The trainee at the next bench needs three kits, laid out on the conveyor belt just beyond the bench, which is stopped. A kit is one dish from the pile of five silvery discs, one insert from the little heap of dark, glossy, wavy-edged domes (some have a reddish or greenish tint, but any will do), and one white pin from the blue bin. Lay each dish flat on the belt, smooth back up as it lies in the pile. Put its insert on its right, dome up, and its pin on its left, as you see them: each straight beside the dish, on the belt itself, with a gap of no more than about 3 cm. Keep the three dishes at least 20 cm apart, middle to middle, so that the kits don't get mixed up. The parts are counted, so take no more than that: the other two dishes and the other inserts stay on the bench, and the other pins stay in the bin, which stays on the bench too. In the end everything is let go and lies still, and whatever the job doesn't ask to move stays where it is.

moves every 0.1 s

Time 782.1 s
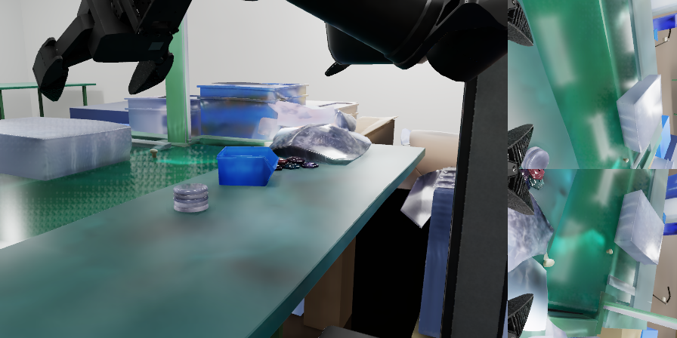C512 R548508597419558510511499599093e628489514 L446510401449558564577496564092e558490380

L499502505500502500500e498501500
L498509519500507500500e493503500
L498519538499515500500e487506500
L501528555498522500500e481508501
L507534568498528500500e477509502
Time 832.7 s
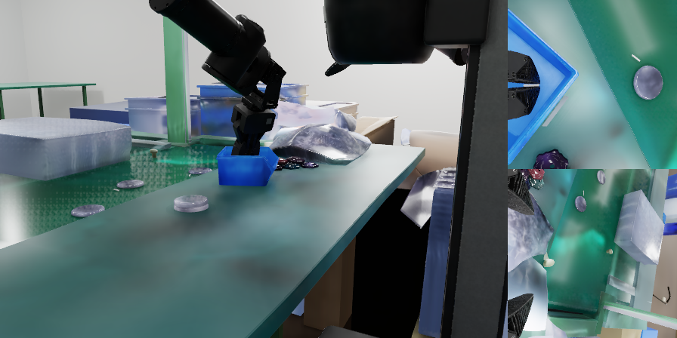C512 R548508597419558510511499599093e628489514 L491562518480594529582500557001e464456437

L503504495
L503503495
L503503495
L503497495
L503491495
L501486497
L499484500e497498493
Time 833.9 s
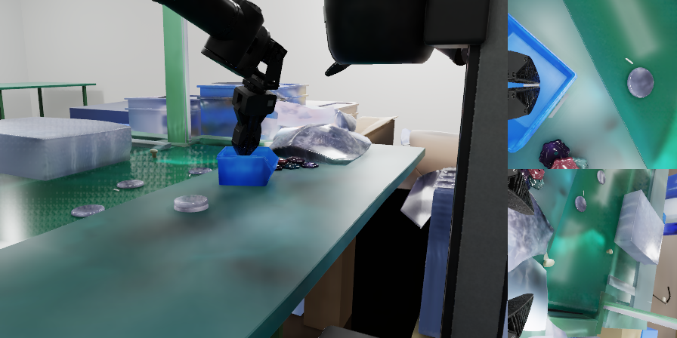C512 R548508597419558510511499599093e628489514 L492552516481594528582500557001e461453435

L500485499
L500485499
L500487499
L499486500
L500485499
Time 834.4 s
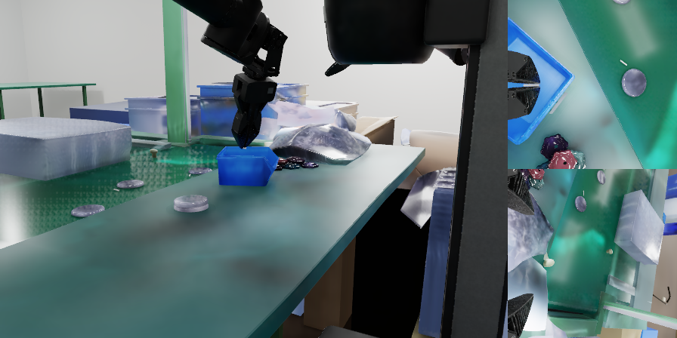C512 R548508597419558510511499599093e628489514 L492545516481594528582500557001e460449434

L500484500e498497495
L500484499e498497495
L500485499
L500487499
L499492499
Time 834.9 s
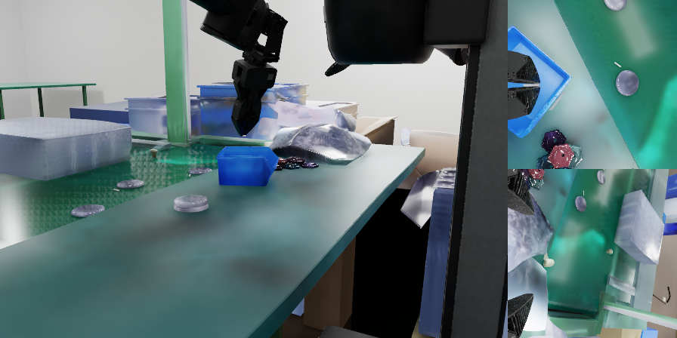C512 R548508597419558510511499599093e628489514 L492538517481594528582500557001e459447432

L500497499
hold
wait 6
L495501500e499500497
L482505502503499500500e498500491
L463511504506497501500e496501482
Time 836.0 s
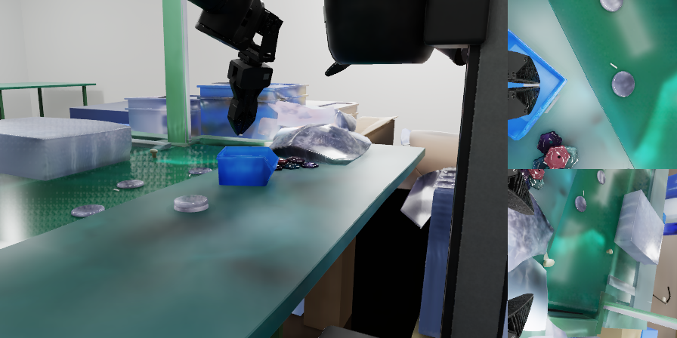C512 R548508597419558510511499599093e628489514 L488539518481593531582498557001e458447429

L444517499506495502500e496501474
L429521491506494502500e496501467
L418525479505495502500e497500461
L411528463504495503500e499500457
L409529448502495503500e501500454
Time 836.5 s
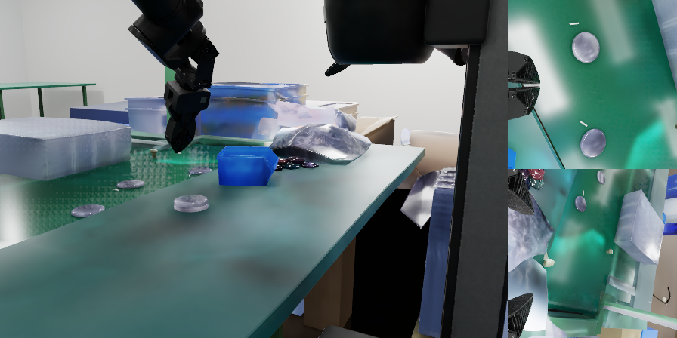C512 R548508597419558510511499599093e628489514 L451549509475588540579494561001e457447412

L413530432499495502500e504499454
L421528421497495502500e506498456
L432526414496496501500e508497459
L446523414495496500500e509497464
L458519421495496500500e509498470
